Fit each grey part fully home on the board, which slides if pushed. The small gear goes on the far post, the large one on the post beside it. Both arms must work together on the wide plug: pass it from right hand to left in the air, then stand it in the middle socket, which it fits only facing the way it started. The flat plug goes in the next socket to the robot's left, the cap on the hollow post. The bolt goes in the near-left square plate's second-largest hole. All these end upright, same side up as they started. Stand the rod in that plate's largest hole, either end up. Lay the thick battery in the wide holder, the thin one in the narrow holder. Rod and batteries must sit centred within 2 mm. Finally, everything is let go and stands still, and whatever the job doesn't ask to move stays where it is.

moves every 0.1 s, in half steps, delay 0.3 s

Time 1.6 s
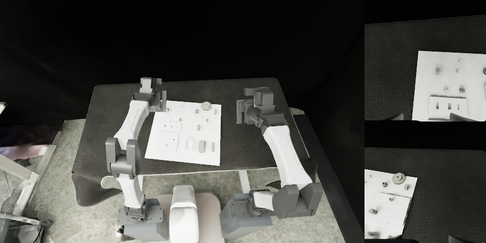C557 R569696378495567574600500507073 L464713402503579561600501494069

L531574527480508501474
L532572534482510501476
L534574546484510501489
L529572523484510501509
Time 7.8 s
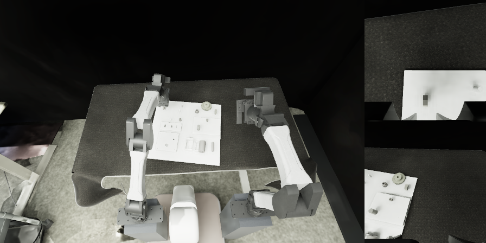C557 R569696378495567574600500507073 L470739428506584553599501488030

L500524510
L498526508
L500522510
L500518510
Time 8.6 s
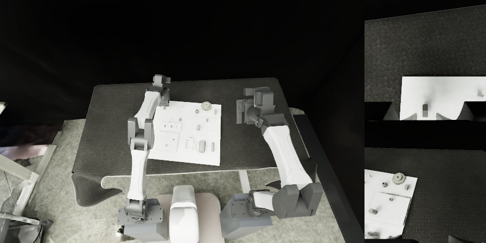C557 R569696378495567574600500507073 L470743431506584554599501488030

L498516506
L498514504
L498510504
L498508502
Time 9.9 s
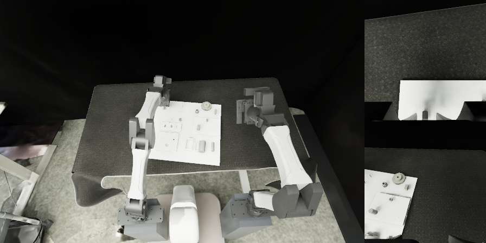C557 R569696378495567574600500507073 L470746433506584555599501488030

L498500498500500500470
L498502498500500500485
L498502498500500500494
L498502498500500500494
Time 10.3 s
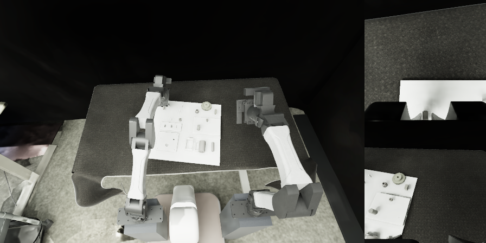C557 R569696378495567574600500507073 L470746433506584555599501488011

L500502496498500500494
L500490496500500500494
L500478498502500500494
L503458484504500500494
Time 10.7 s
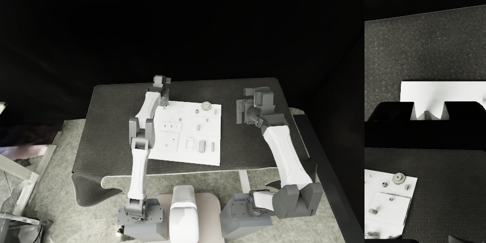C557 R569696378495567574600500507073 L470746434506583555599501488006

L503438472508500502494
L507428444512500507494
L513422431516500509494
L513418429518500511494
L521426425519500513494
L524442421519500513494
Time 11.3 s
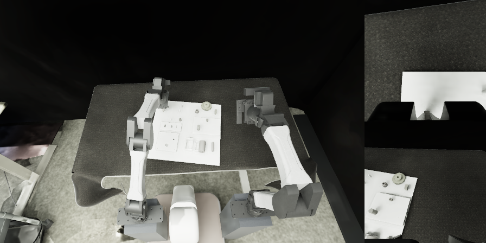C557 R569696378495567574600500507073 L468744426504583555599502489006

L518458421515500515494
L511466442512498511494
L506472456512498509494
L506476464514498507494
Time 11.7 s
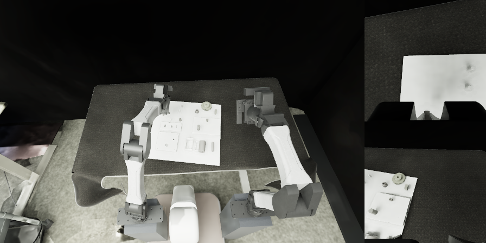C557 R569696378495567574600500507073 L471739415501579561599508488006

L508478462512498507494
L511476468510500506494
L513474475510500504494
L511470484510498502494
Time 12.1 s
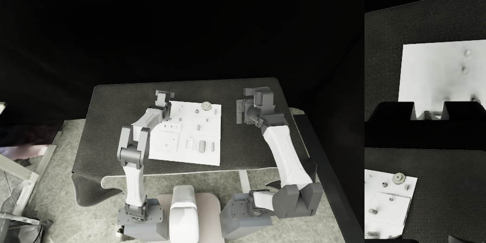C557 R569696378495567574600500507073 L471741408498578563599512488006

L509472488510498500494
L510474492510498500494
L510478490508500500494
L510482490508500500494
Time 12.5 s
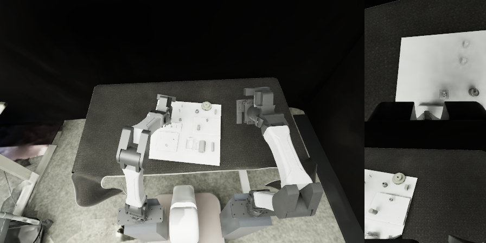C557 R569696378495567574600500507073 L472742404496577564598515488006

L512478493508500498494
L510476492506500498494
L510476492
L510476492
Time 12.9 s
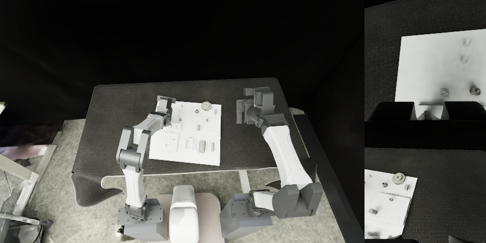C557 R569696378495567574600500507073 L471744403496576565598515488006

L512476493
L512476493
L510476494
L506480498
L502490500
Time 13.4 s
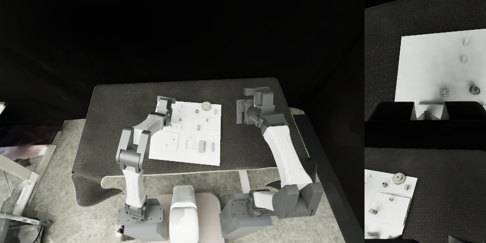C557 R569696378495567574600500507073 L472743403496576565598515488006

L498500498
L498504498
hold
hold
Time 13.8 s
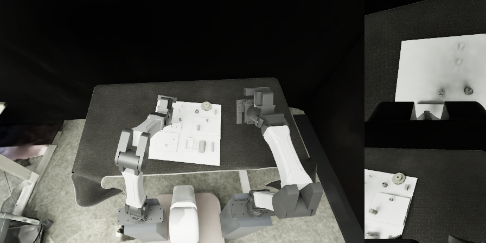C557 R569696378495567574600500507073 L473740403497574567598515489006

hold
L500506498498500502494
L500512498494500502494
L500516496494500502494
L500520498494500502494
L500520502
L500524502494500502494
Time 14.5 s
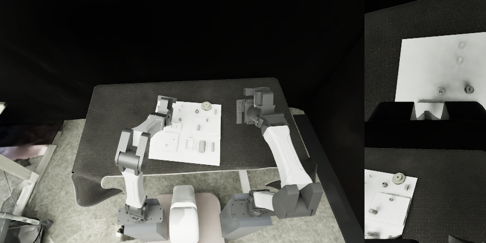C557 R569696378495567574600500507073 L473741402496575566598515489006

L500526500494500502494
L500528500492500502494
L500528500492500502494
L500528500494500502494
L502526504494500502494
L500526502494500502494
L502522504
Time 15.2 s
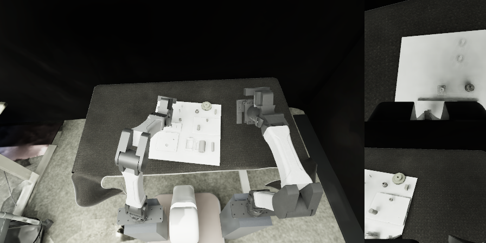C557 R569696378495567574600500507073 L472741401496576565598515489006

L502508506
L502504506
L502504502
hold
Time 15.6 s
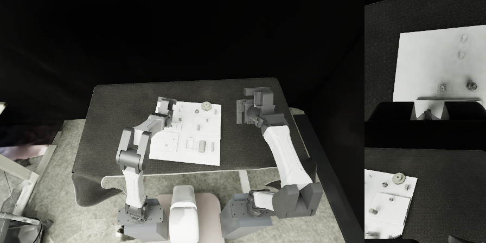C557 R569696378495567574600500507073 L472744401495577564598516488006

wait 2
L504502496
L508500490502500500494
L513500489
L513500485
L507500484
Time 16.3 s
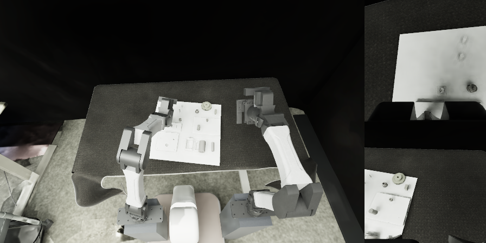C557 R569696378495567574600500507073 L473744402495577564598516489006

L507500484
L507504484
L507506486
L505508488498502494494
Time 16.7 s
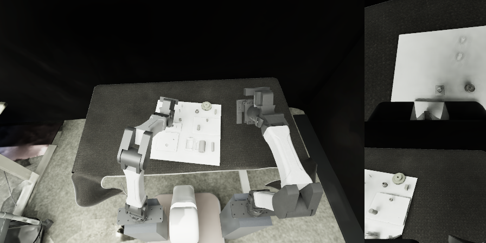C557 R569696378495567574600500507073 L474744402494576564598517489006

L502512490496502494494
L502510492496502494494
L502508492498502494494
L502506492498502494494
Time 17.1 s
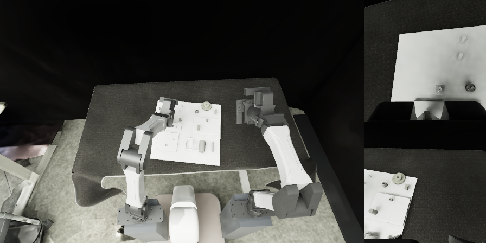C557 R569696378495567574600500507073 L473744401493576564598518490006

L502504492498502494494
L502504492498502494494
L502504492498502494494
L502504492498502494494
L504504492
L502502492
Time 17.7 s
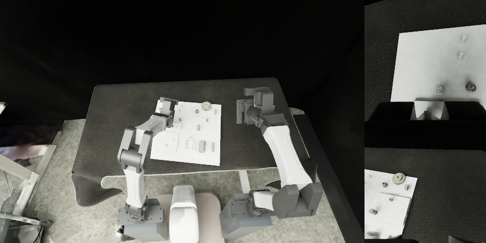C557 R569696378495567574600500507073 L473745401493577564598517490006

L502502492
L504500492
L502500492
L502500494
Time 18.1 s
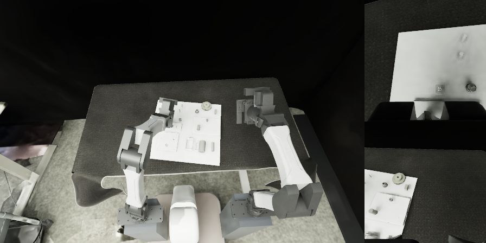C557 R569696378495567574600500507073 L473745401495577564598516489006

L502500494
L502500494
L502500494
L502500494
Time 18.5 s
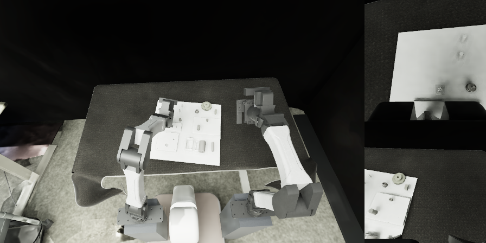C557 R569696378495567574600500507073 L473745401495577564598515489006

L502500494
L502500494
L502500494
L502500496
L496496506500500500494
L491494516502498500494
L487492521
L487494521498498496494
L485498523494498494494
L489500524492500492494
L491504524492500492494
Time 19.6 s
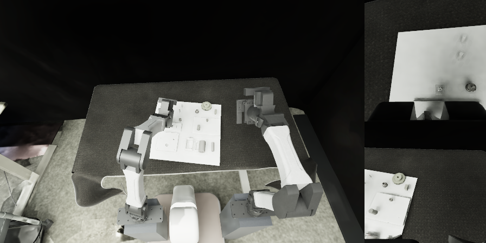C557 R569696378495567574600500507073 L473745401496577564598514489006

L491510522492500494494
L493512520492500494494
L497514514492502496494
L500516510492502498494
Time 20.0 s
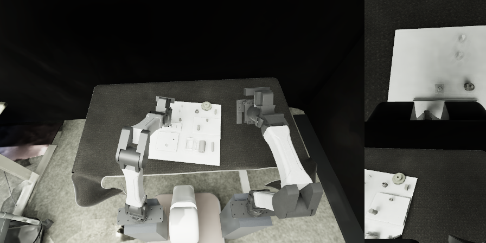C557 R569696378495567574600500507073 L473745401502580560599506488007

L498516510
L498516510
L498516510
L496516510
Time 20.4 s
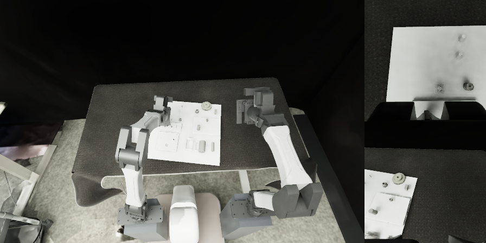C557 R569696378495567574600500507073 L473745401506582557599501487007

L496516510
L498514508
L496508508
L496506506
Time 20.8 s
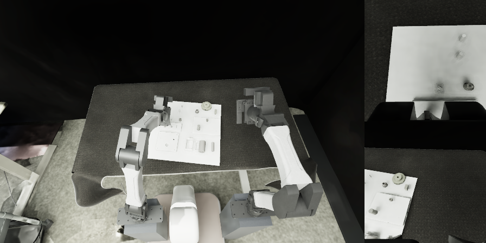C557 R569696378495567574600500507073 L473745401506583556599501487007

L496506504
L496506504
L496506504
L496506504
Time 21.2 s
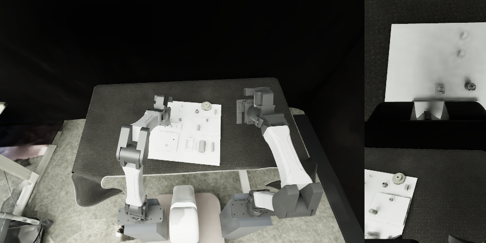C557 R569696378495567574600500507073 L473746402506584555599501487007

L496506504
L496506504
L496506504
L496506504
L498506504
L498502504
L498500502
L498498502502500502514
L498496504502500502506
L498498502500500502522
L496490506504500502511
L494490508504498504511
L492490508504498504500
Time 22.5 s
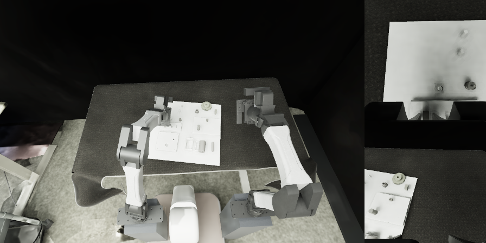C557 R569696378495567574600500507073 L473747401507584553599500486018

L492490508506498504500
L494492508504498504500
L494492506
L496492506
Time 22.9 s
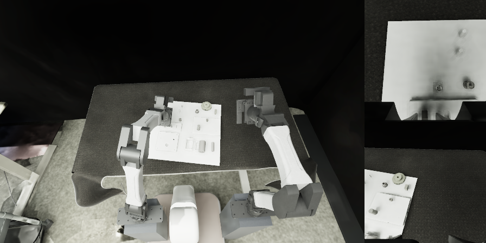C557 R569696378495567574600500507073 L474747401508585553599500486028

L496480508506498502500
L496468510508498500500
L497446512514500499500
L499422516518500499500
L503392514512502499500
L511362515508506500500
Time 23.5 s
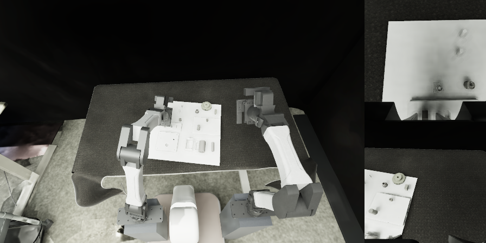C557 R569696378495567574600500507073 L473747401507585553599500486028

L547348526504514500500
L579350532500522500500
L595414534494524498505
L589492532488522499505
L565546517480518501500
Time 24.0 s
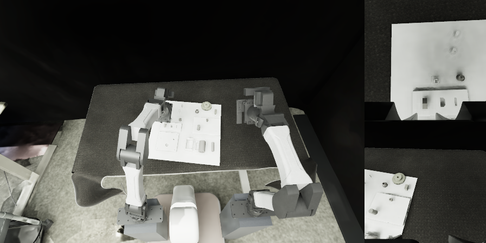C557 R569696378495567574600500507073 L475733399506589545598502483028

L540540510486512499500
L529520515494510496500
L525500519500508494500
L525500521502508494500
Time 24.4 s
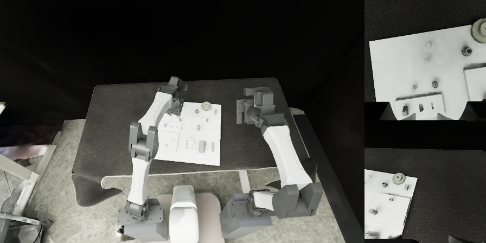C557 R569696378495567574600500507073 L487731403508593536596503472034

L523508513498508496500
L524512509498508496500
L522504507500506496500
L520498509502504494500
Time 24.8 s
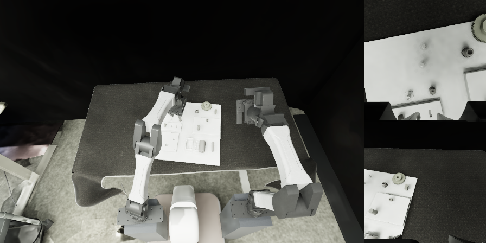C557 R569696378495567574600500507073 L489735405508594533595502470034

L519496513504504494500
L517498513504504494500
L517502513504504494500
L517500513504502494500
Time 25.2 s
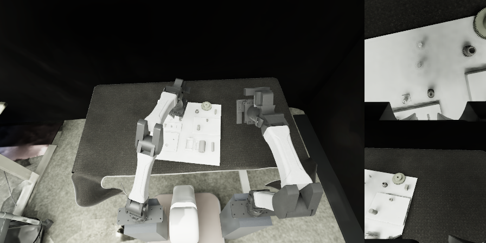C557 R569696378495567574600500507073 L490739406508595531595503468034

L517494513504502494500
L518490511504502492500
L518486511506502492500
L518486509506502492500
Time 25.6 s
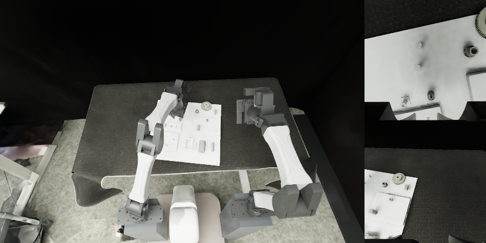C557 R569696378495567574600500507073 L490741406508595530595503468034

L518486509506502494500
L514486505502502494500
L510488504
L506490504
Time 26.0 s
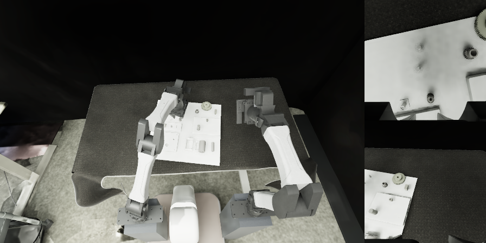C557 R569696378495567574600500507073 L491741407509595531595502468034

hold
hold
hold
L498502502
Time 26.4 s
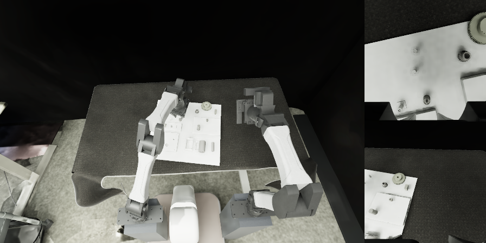C557 R569696378495567574600500507073 L493740407511594532594500467034

L498506502
L500516504
L502526506
L502526506
L500534502
L500538502
L500538504
L500532502
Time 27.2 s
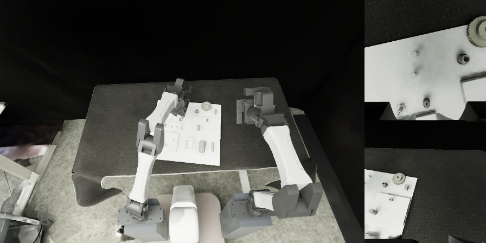C557 R569696378495567574600500507073 L493740409512593533594500467034

L500530502
L500528504
L500526504
L500528502
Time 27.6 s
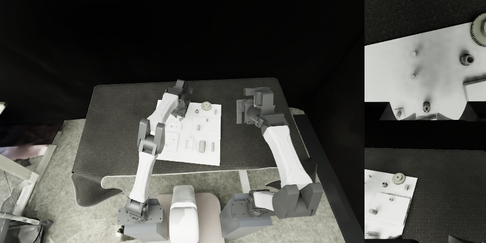C557 R569696378495567574600500507073 L493743409512594533594500467034

L500526502
L500520502
L500516502
L498516502
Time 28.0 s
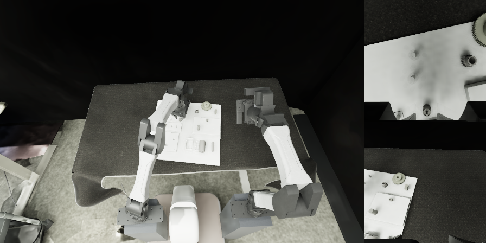C557 R569696378495567574600500507073 L493745410511594532594500467034

L500516502
L500516500
L498514498
L498510498
L498506498
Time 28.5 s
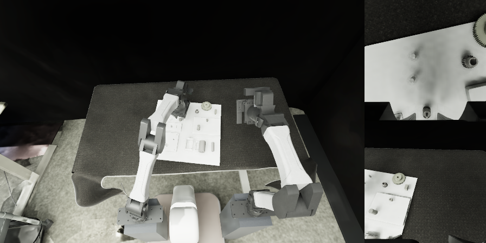C557 R569696378495567574600500507073 L494746410512594532594500467034

L498506498
L498504498
hold
L498502498
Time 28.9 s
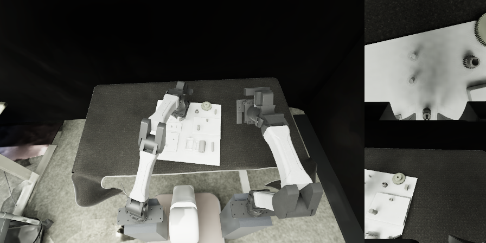C557 R569696378495567574600500507073 L494747410511594532594500467034

L498502498
L498502498
hold
L498502498
L498502498
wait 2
L498502498500500502467
L498502498500500502467
L498502498500500502482
L500502498498500500491
L500502498498500500491
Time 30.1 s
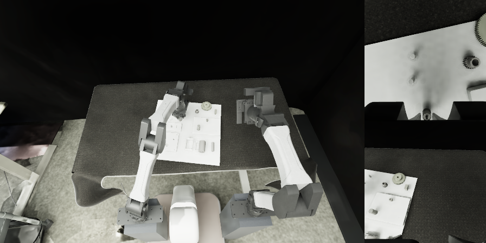C557 R569696378495567574600500507073 L494747410511594532594500467010

L500502498500500500491
L500492500
L500482500502500500491
L496462502506498498491
L492442504508498496491
L466426502514492497491
L440412505518486495491
L435416511522486493491
L439422521524486493491
L453434518520490495491
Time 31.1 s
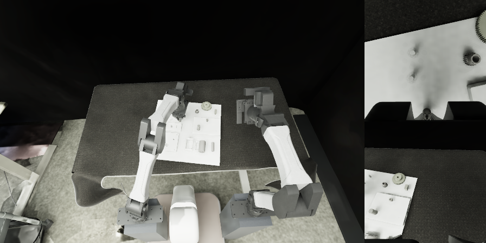C557 R569696378495567574600500507073 L492747408511594531594500467010

L469446511516494495491
L475448511516496497491
L479450511514496497491
L481448515516496497491
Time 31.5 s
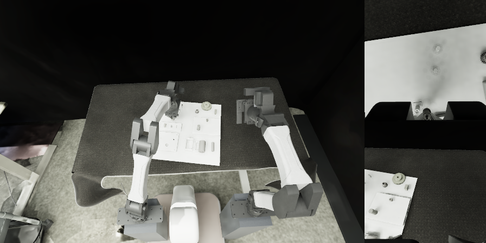C557 R569696378495567574600500507073 L484744409510592537596500473010

L483450517516496495491
L485450517516498497491
L485450517514498497491
L485450517514498497491
